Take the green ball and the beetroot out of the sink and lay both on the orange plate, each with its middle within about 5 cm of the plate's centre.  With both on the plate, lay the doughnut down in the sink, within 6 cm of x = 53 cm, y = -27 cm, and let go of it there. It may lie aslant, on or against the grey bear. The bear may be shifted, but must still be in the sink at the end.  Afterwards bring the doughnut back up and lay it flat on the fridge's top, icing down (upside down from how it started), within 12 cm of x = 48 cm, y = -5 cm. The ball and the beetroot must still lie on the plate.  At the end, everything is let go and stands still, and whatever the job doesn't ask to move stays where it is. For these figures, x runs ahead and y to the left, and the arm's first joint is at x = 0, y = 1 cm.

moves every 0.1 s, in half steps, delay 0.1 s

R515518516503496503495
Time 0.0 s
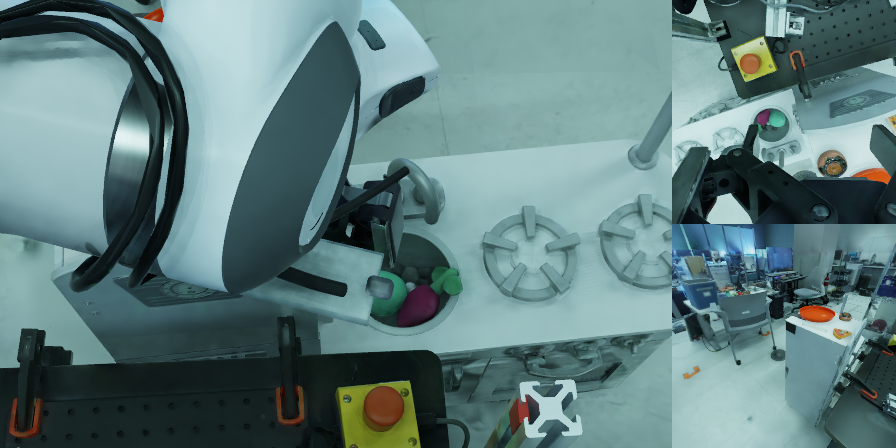C565 R492647315499600496403500524088e457557206

R531534534504490507495
R552560561508482512489
R566578580509476516492
R580594603510472520485
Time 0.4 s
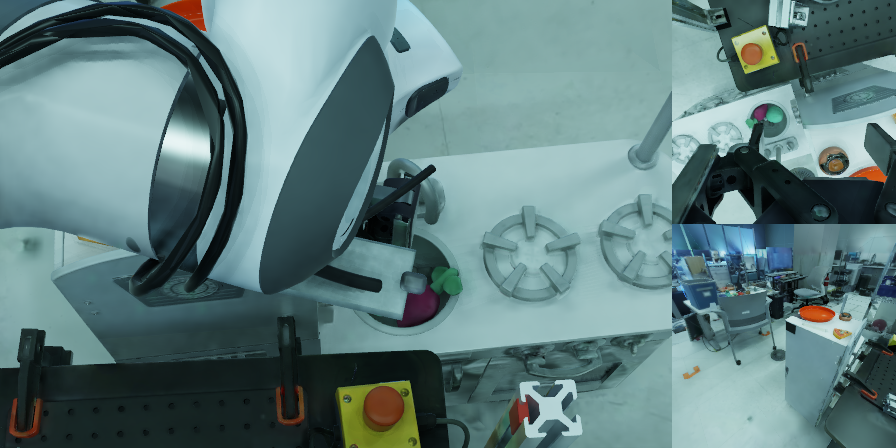C565 R496652319497600498402497520078e459556211

R592602616510470523491
R601608627510466520485
R610616630512466519491
R611626629512464513486
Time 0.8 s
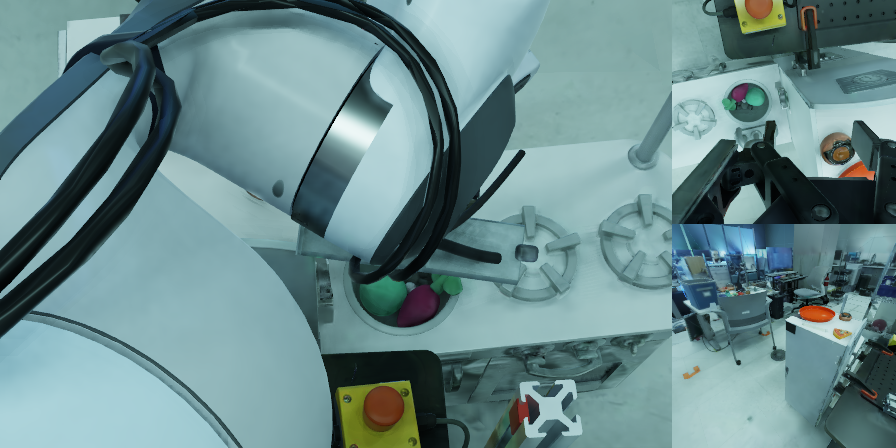C565 R507666331484599504402483505060e466553232

R610634624515462511493
R608646613520460504490
R604654603521458500495
R598666584527458495495
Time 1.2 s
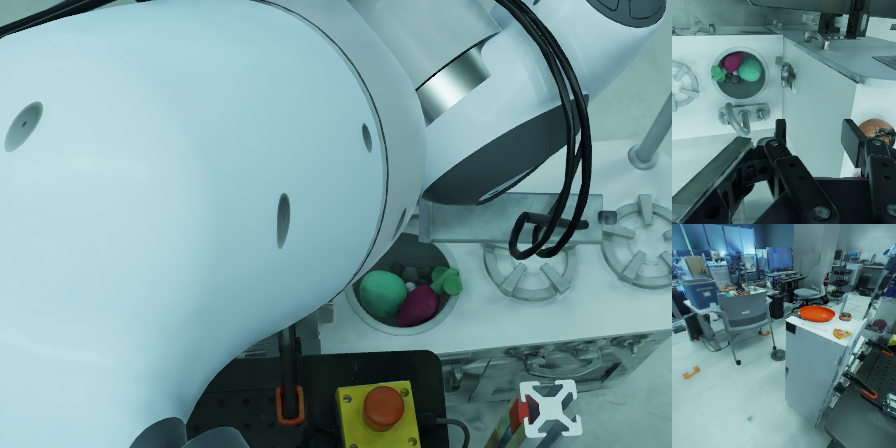C565 R519685346475596509404476486047e471557262

R589672571530458492500
R577678554535460488500
R568678544536462484500
R556680536534464481500
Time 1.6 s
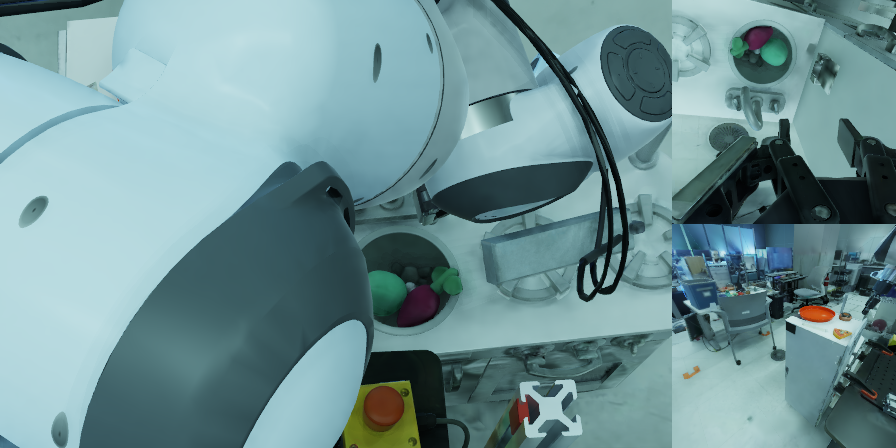C565 R531714354475595520409484462043e480572285

R548678533530468476500
R535674530524474470500
R527670530519480467500
R517656525512486465500
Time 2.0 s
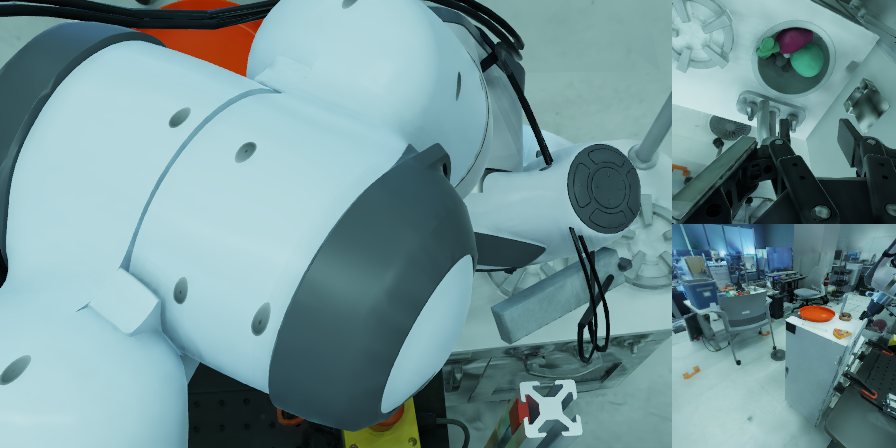C565 R534740355483594528414500449043e490587295

R513642523506490465500
R513618523503494468500
R513602523503496470500
R517564522503498479500
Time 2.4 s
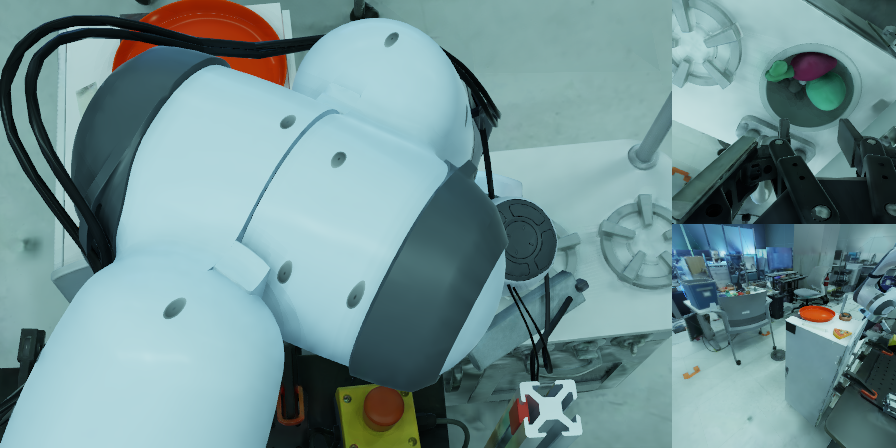C565 R533758355495596529417512445043e495600301

R522536518504500486500
R526512517503500492500
R527498516505502493500
R523494514504502496500
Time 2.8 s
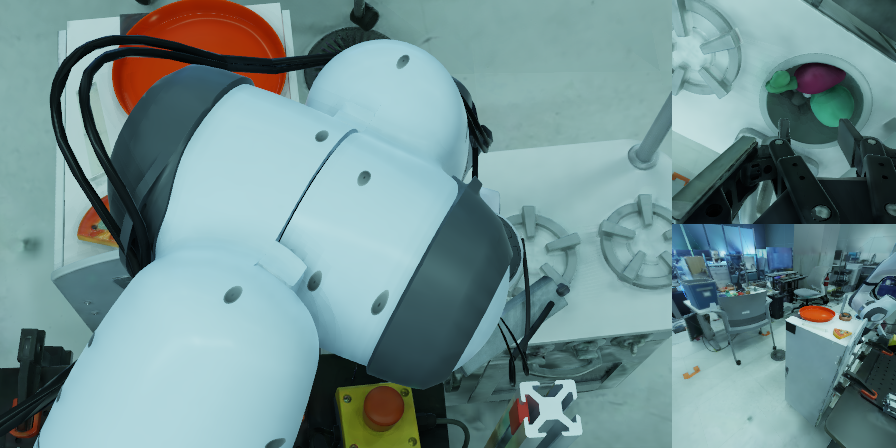C565 R533765356500596529419517445043e497608303

R516496512
R512498508
R505502503
hold
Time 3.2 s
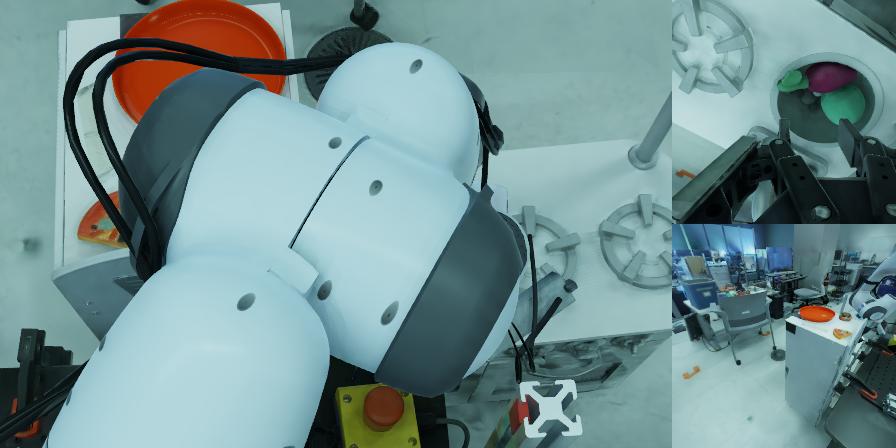C565 R535764358502595530418519445043e498608302

hold
hold
hold
hold
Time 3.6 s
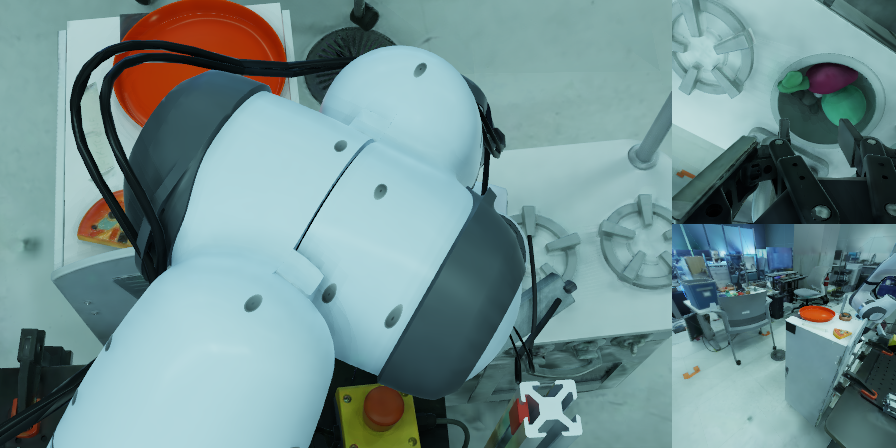C565 R535764358502595530418519445043e499609302

hold
R508520506497496505500
R513542512494494511500
R522576518490492519500
R524602521487492525500
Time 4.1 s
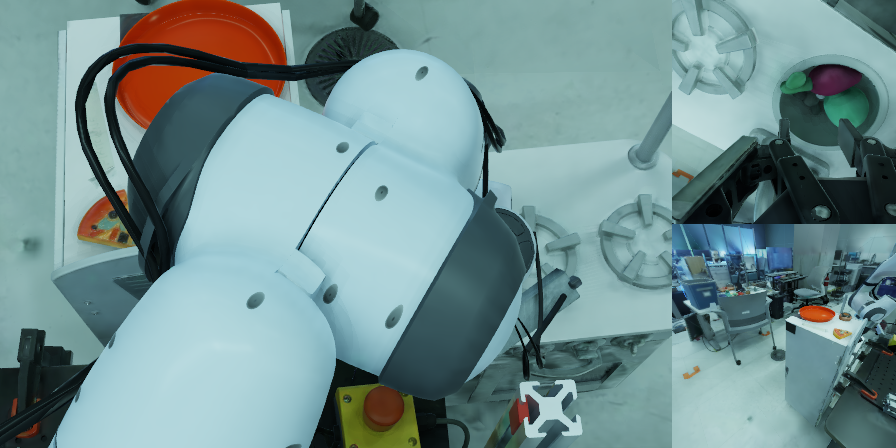C565 R537767359498596529420516443043e499613303

R523614523484492525500
R520618525485492522500
R510608526488494516500
R501596526491496511500
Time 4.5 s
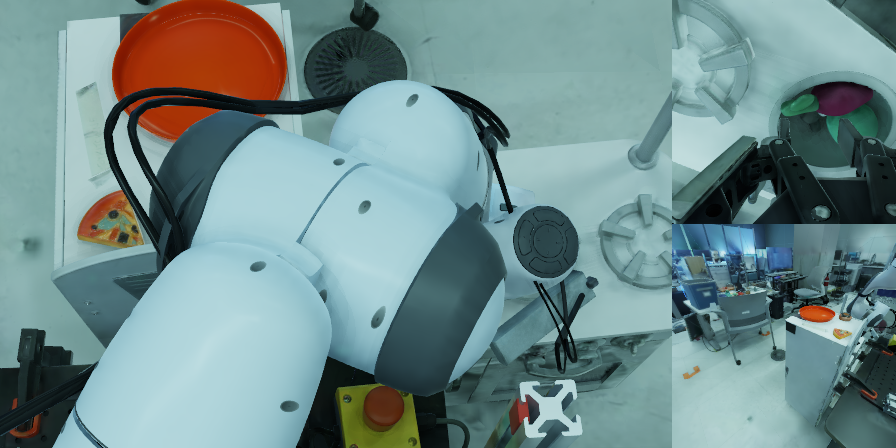C565 R541782362487596524421505439043e499626306

R494578521494498508500
R491562516493500507500
R492538509494500505500
R494522505494500505500
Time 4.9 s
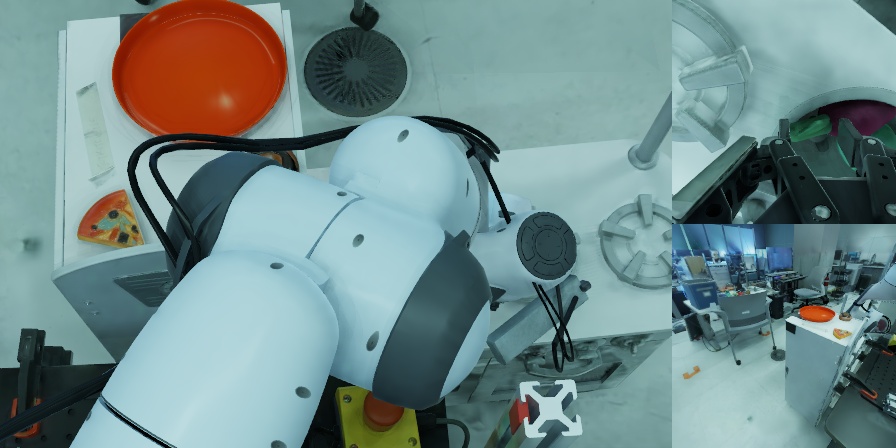C565 R541791364486596524421504439043e499636307

R496510501494500505500
R496504498494500505500
R495502497494500505500
R492502494493498507500
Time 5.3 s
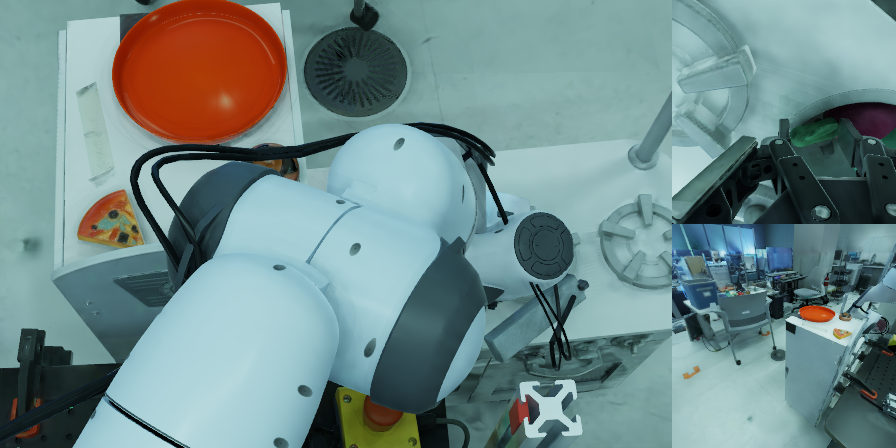C565 R541793366486596524421504439043e498639307

R493502493493500504500
R495502494
R496502498
R496502498
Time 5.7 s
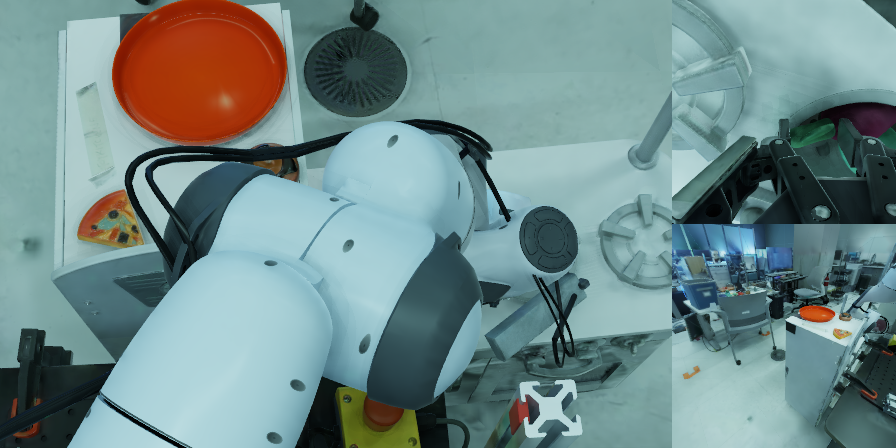C565 R540793365484596521421500439043e498639307

hold
hold
hold
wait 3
R501498501501500501460
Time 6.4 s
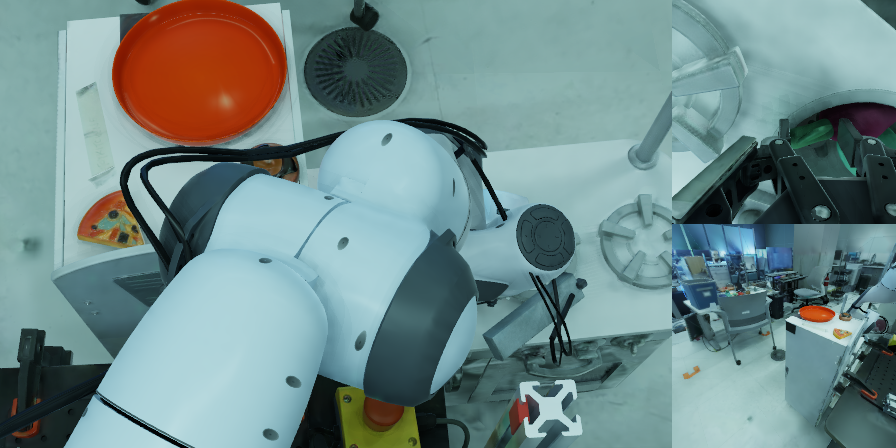C565 R540793365484597521421500439043e497639307

R501498501501500501460
R500498500501500501460
R497502497501500501469
R497502497500500500478
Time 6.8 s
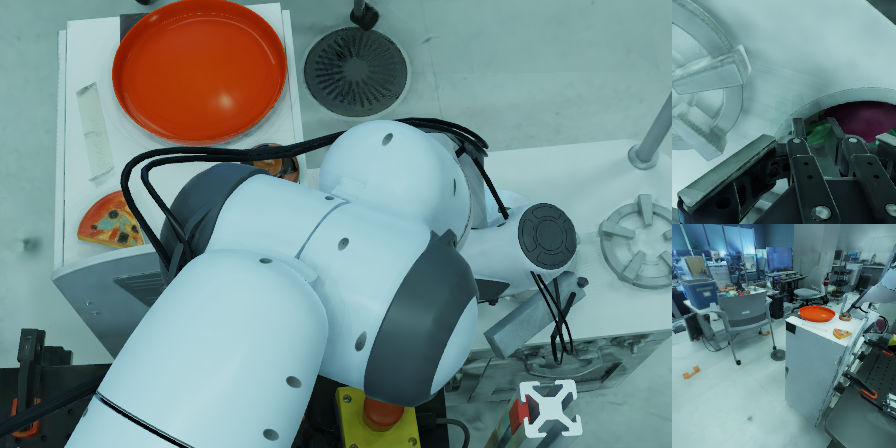C565 R540793365484596521421500439022e497639307

R497502497500500500479
R497500497500500500479
hold
R500472494
R502444490
R497402484500500503490
R490362480498500504490
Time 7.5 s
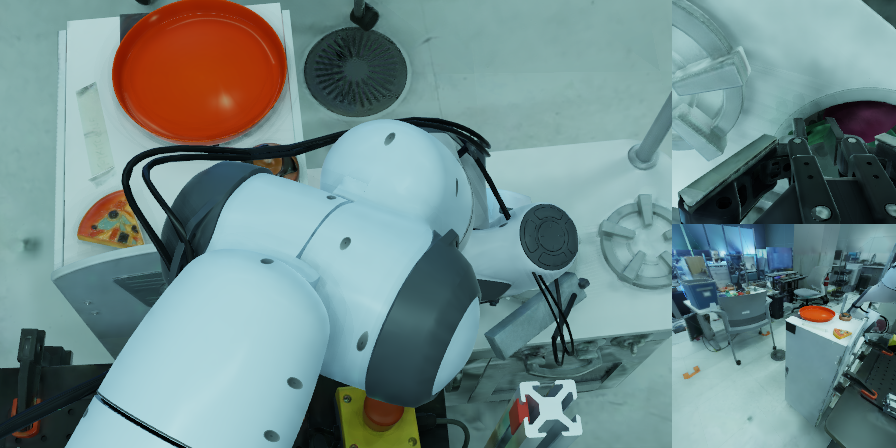C565 R540792365484596521421500439021e497637307

R473326473497502508490
R455302465496504514490
R443290463495506515490
R439286461495506515490
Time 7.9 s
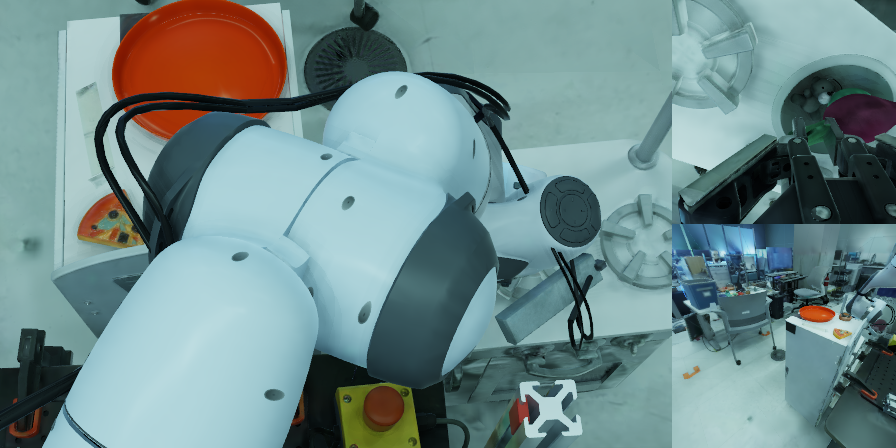C565 R540773365481596522420498440021e497619306

R434286465496506514490
R432288469496508511490
R434290473498508510490
R435292478499508508490
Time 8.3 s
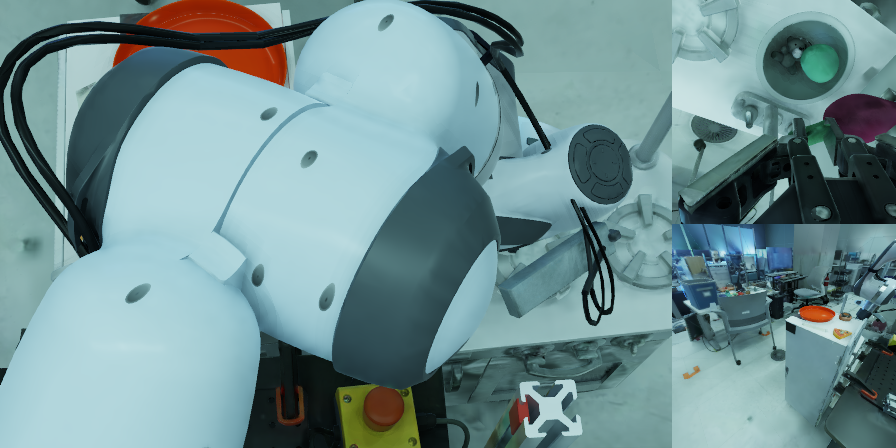C565 R534741364475594523419493442021e491593298

R436294479501508510490
R437296481501508510490
R437300481501508510490
R437302483502510509490
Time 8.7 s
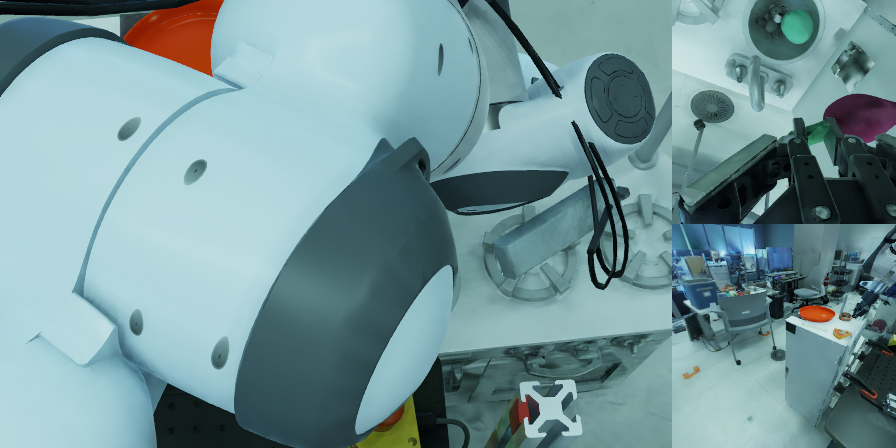C565 R528717365472593525418490444021e485577288

R425308494504510510490
R415314503506510513490
R391336522507510517490
R373358538509512519490
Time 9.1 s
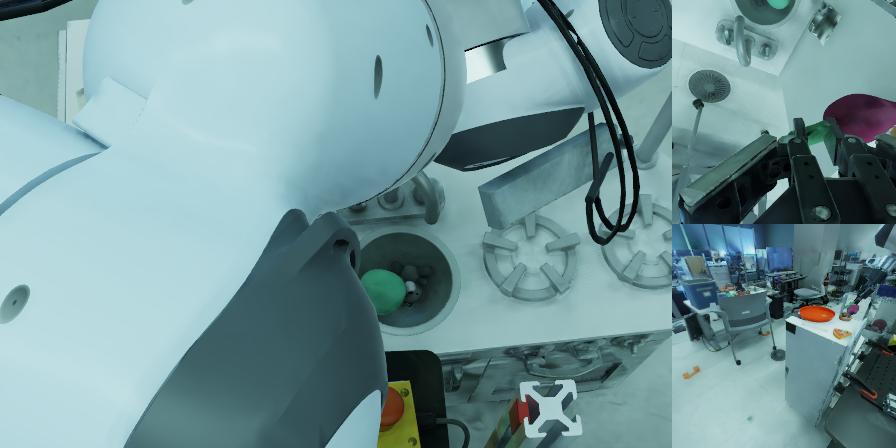C565 R518687368468590529416487447021e476563274

R355404556509510519490
R341440571510510520490
R340480575510510520490
R351506573509512519490
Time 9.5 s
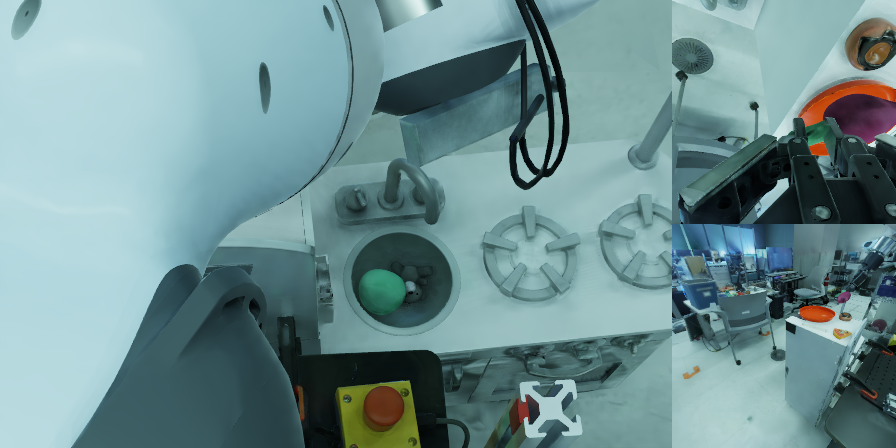C565 R500676376461586533416482448021e471559268

R380532561508512512490
R401548551505510509490
R427558535504510504490
R445560525504508502490
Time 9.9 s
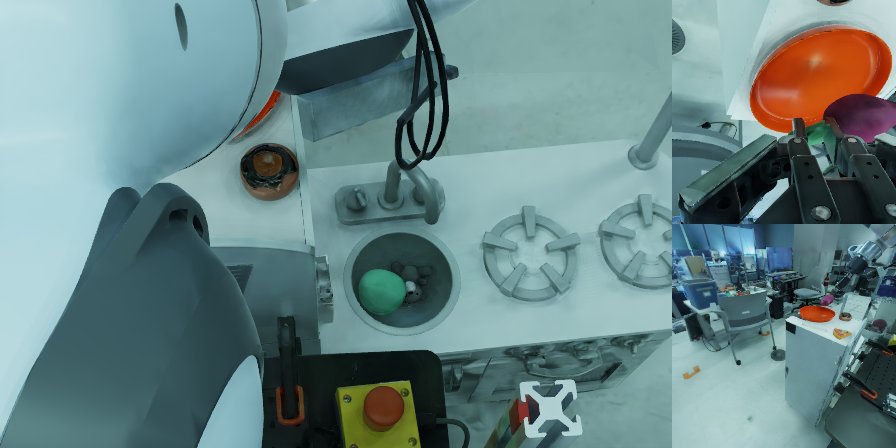C565 R479680385454581536417475451021e468561272

R469542517504506499490
R487522509504504496490
R498506507504502496490
R502496509507502496490
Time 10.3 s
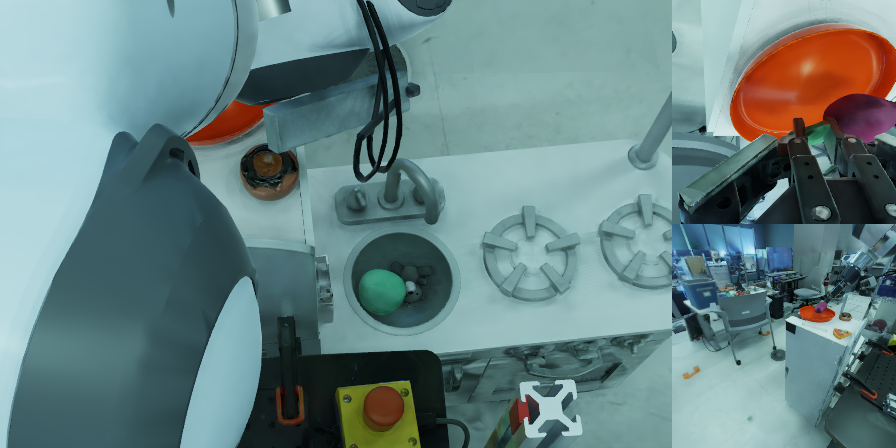C565 R475686386454581536416474452021e468562276

R502494509507502496490
R502494509506504498490
R500494506
R497496503
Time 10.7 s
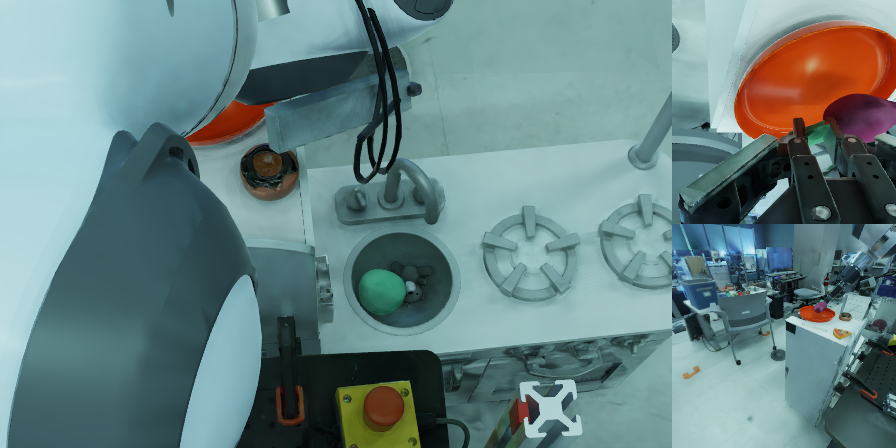C565 R475686387455581538416476452021e467562276

R497496500
R497498497
R500498494
R502498493
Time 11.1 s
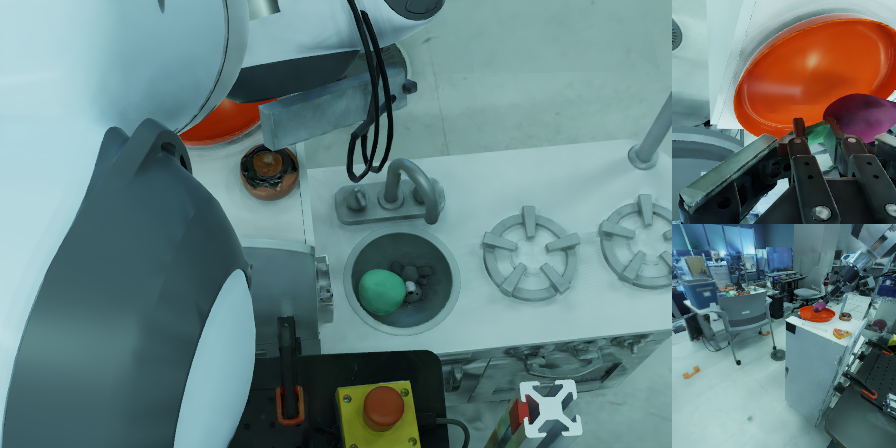C565 R475686388456581539415477452021e467562276

R500498494
R500496497
hold
hold
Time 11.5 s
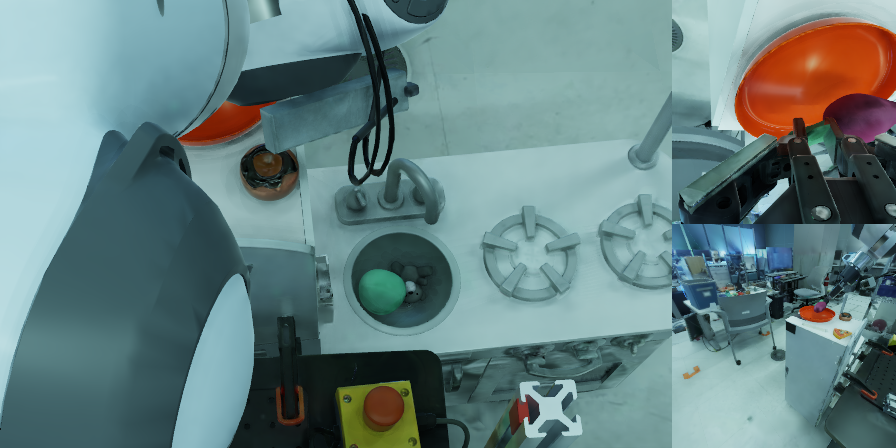C565 R475686387456581539415477452021e467562276

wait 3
R500522500
R501540499503500500490
R501552499
R504558502
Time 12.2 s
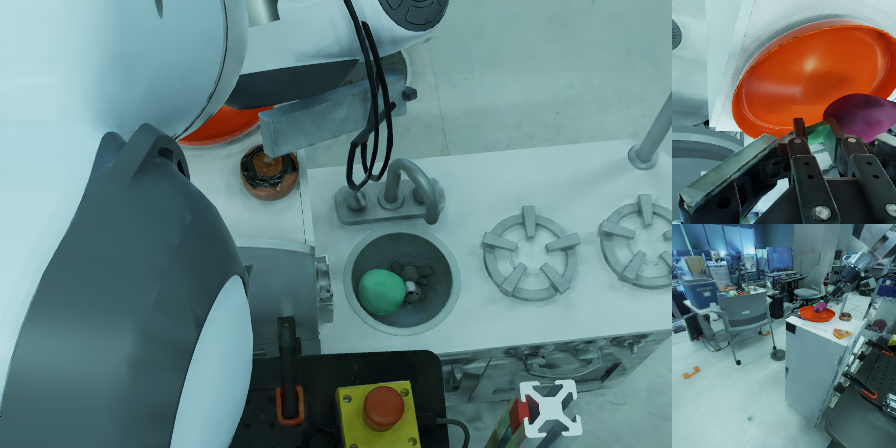C565 R474687387455580540415477452021e467562276

R504548504
R504536510
R503522513501500499527
R502514514501500499527
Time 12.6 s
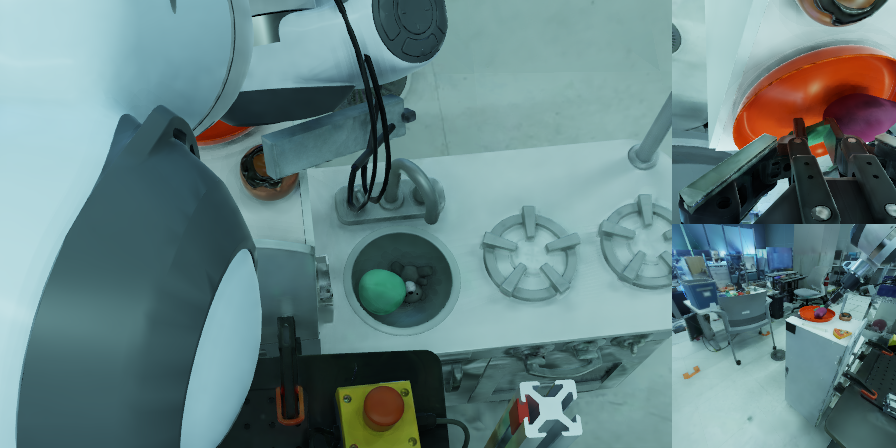C565 R475692385455580540415477452021e467564278

R502512514501500499527
R502512514501500499518
R503512513500500500509
R503512513
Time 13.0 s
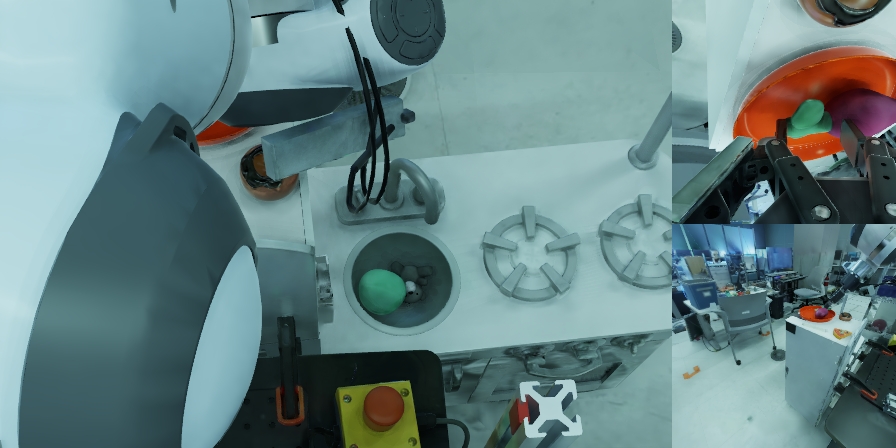C565 R474693385456580540415477452048e467564279

R505510512
R505506512
R505502509
R501500504
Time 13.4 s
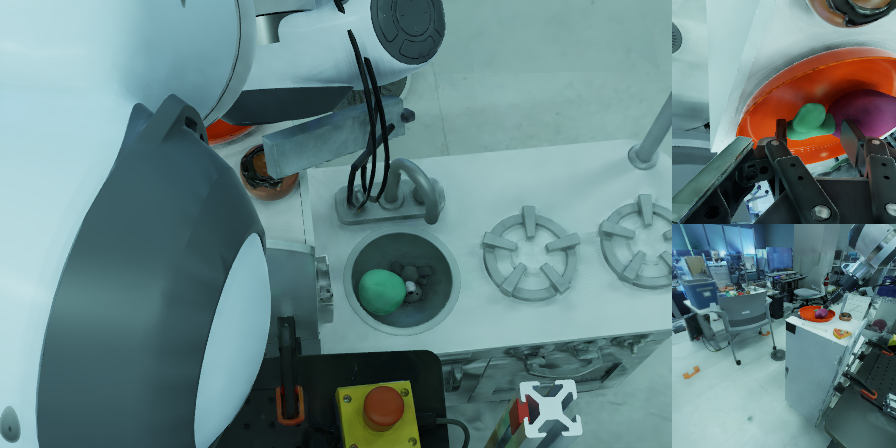C565 R475694387456580540415477452048e468565280

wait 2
R497498497
R500498497
R500498497
R500498497
R500498497
R500498497
R500498497
R512476489
R524454482499502499500
R557440471490510498500
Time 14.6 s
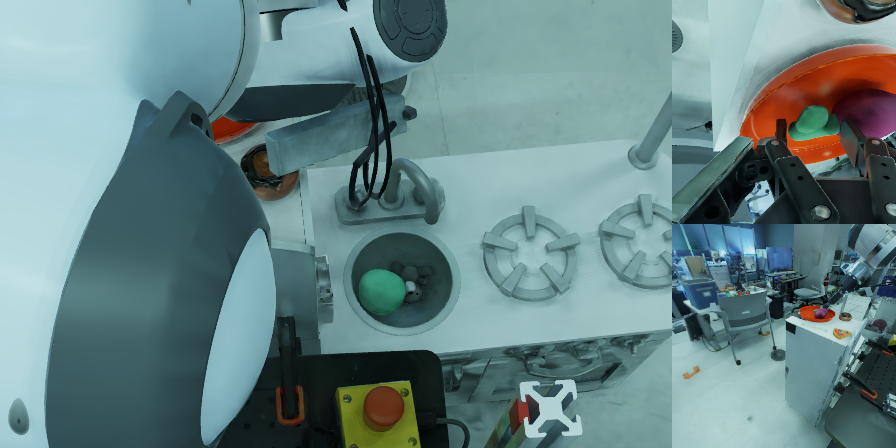C565 R476694387456580541415478452048e468565280

R583430458483518499500
R609446436470536502507
R624464417463552506507
R626488401454562509512
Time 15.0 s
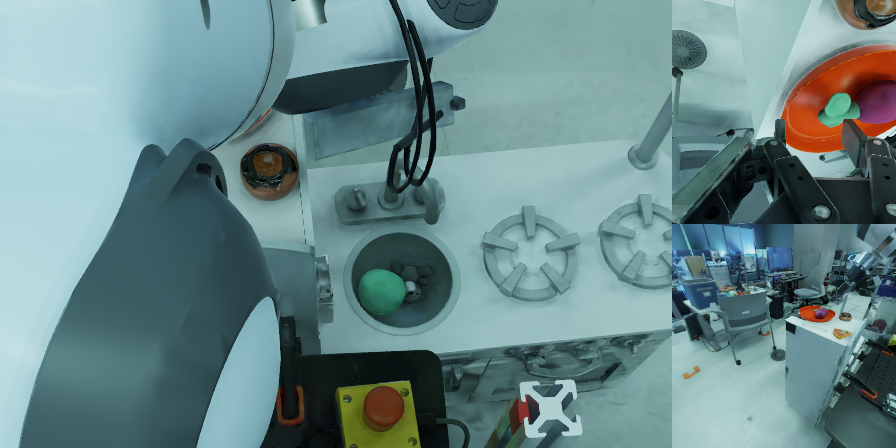C565 R490686384463584539410477463052e469562275

R620504394453568510507
R608520399451572511511
R598532405452574513506
R583554419454574514508
